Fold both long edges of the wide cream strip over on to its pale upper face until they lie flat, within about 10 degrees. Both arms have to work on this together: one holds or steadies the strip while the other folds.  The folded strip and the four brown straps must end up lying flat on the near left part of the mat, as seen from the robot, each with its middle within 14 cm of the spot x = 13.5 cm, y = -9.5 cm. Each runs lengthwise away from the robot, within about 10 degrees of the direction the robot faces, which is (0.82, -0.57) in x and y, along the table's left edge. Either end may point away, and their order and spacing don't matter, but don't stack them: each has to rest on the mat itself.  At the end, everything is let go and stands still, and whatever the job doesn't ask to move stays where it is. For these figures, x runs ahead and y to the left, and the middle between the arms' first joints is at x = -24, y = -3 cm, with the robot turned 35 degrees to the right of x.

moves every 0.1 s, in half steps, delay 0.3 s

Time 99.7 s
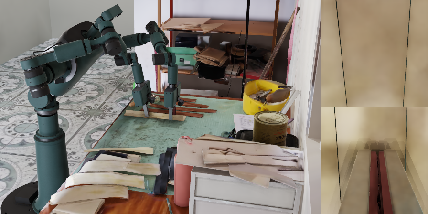C522 R486719762519598495476500403000e450604712 L516717756500600500474500403056e493629823

L500512500
L500508500
hold
hold
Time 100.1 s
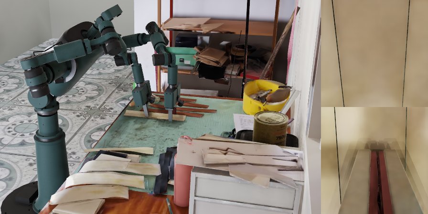C522 R486719762519598495476500403000e450604712 L516718756500600500475500403069e493629823

hold
L500500500500498500460
L498500500500500500460
L498494499498500500466
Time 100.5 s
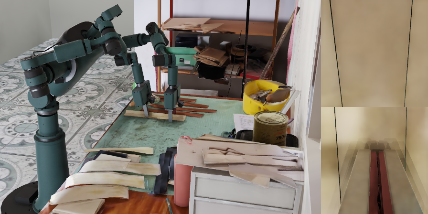C522 R486719762519598495476500403000e450604712 L516719756500600500475500403069e493630823

L500492498500500500466
L502490500500500500469
L500492502500500500485
L500496500500500500493
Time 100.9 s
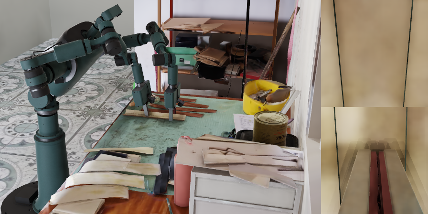C522 R486719762519598495476500403000e450604712 L516718756500600499476499403046e493629823

L498500500500500500494
L498500500500500500494
L500500500500500500495
L498500500500500500505
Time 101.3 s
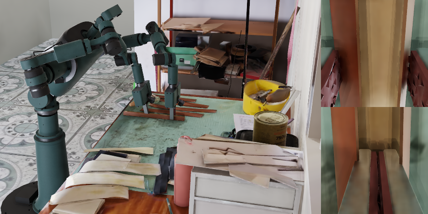C522 R486719762519598495476500403000e450604712 L516717756501600499476500403028e493629823

R500492500 L499500502500502500514
R500484500 L500500502502502500505
R500480500
R500476500
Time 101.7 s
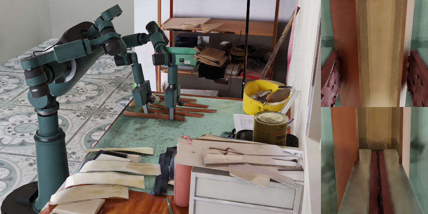C522 R486719762519598495476500403000e450604712 L516717756501600499475500403032e493629823

R500486500
hold
hold
hold
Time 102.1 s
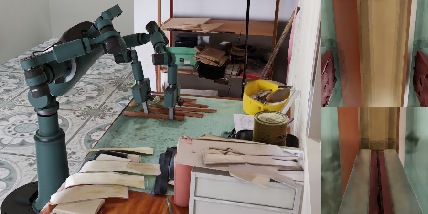C522 R486715763519598495476500403000e449603711 L516717756501600500475500403033e493629823

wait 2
R500500500498502500514
R500500498499502502509
R498502500
R500506500
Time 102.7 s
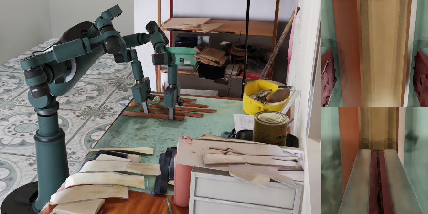C522 R486715762519598494476499403004e449603711 L516717756501600500475500403033e493629823

R500506500
R500506500
hold
hold
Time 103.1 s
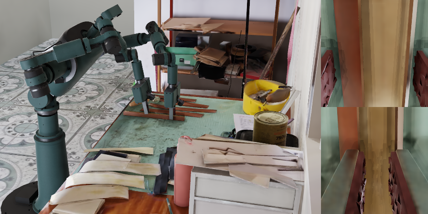C522 R486715762519598494475499403009e449603711 L516717756501600500475500403033e493629823

hold
hold
hold
L500498500498500500480
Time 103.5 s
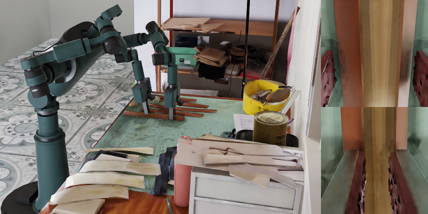C522 R486715763519598495475500403009e449603711 L516717756501600500475500403033e493629823

R499502496500500498500 L500498500499498502480
R499506496 L502502500500498500491
R501506496
R501508498 L500502500
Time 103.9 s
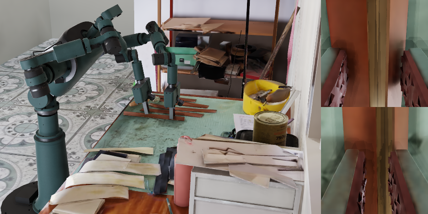C522 R486715763519598495475500403009e449603711 L515717756500600499475499403019e493629823

R499510496 L500504500
R498508500 L500506500
R500508500 L500506500
R500506500 L498504499
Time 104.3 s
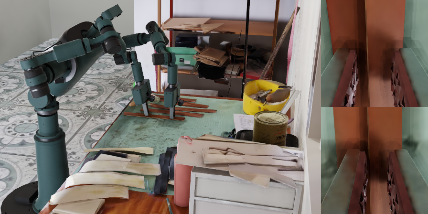C522 R486717762520598495475500403008e449603712 L516717756500600499475500403014e493629823

R500504500 L500502498
L500502500
hold
hold
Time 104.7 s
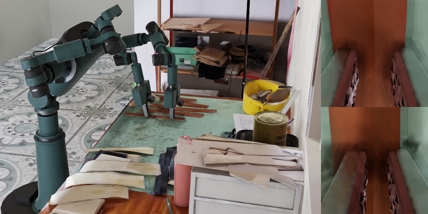C522 R486718762520598494475499403008e449604712 L516718756500600500475500403014e493629823

hold
R500494498 L500494500
R500488498 L500486500
R502466500 L500466500
R500448500 L500448500
R500468500 L502468500
R502492500 L502490500
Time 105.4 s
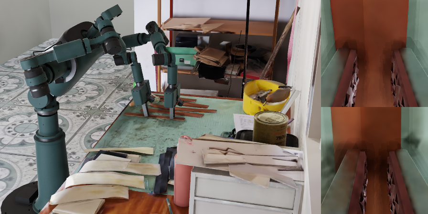C522 R485717762520598494476499403008e449603712 L515716756500600500475500403014e493629824

hold
hold
hold
R505496480500500502540 L508494516500502502540
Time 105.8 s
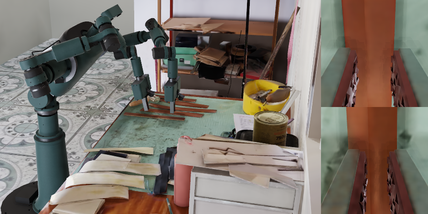C522 R486711763520598495476500403008e448600710 L516710756501600499475500403014e493625824

R515492459501500504540 L520486532500502500540
R526488432501502506537 L538474554500498500532
R533486411502502508519 L549466570498498500513
R535484402502502508500 L549466570
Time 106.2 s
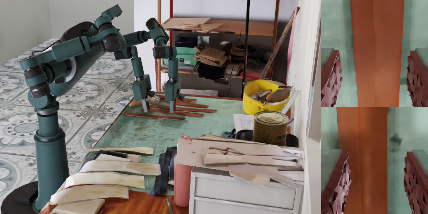C522 R487710760519598495476500403032e449600707 L517710758500600500475500403037e494625827

R539482400502502508500 L548466566
R534484407502500508500 L535476549
R532486412502502508500 L525484533
R521490437501502506500 L510492516
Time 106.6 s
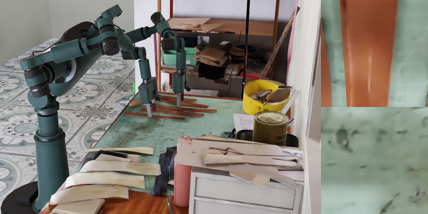C522 R494707741514599496476499403060e451598691 L526703772499600499475499403059e499620839

R516494457 L501498504
R509496479
R503498495
hold
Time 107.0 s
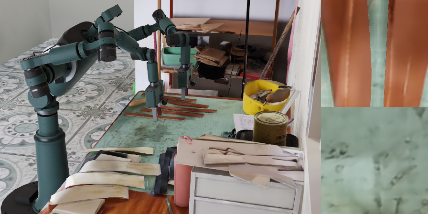C522 R499704724509600497475499403060e452599677 L531700778500600499476499403059e501618845

hold
hold
hold
hold
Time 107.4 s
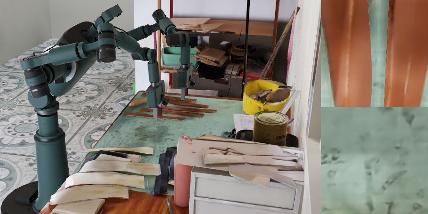C522 R500704723509600497475499403060e452599675 L531701778500600499476499403059e501618845

hold
hold
hold
hold
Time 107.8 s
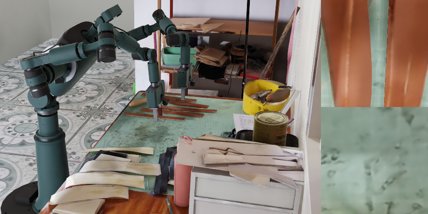C522 R500704723509600497475499403060e452599675 L530701778500600499476499403059e501618845

hold
hold
hold
hold
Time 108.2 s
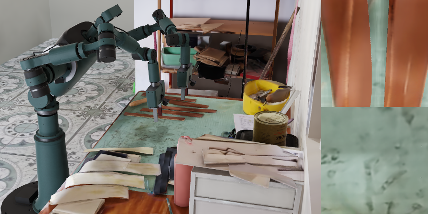C522 R500704723509600497475499403060e452599675 L530701778500600499476499403059e501618845

done
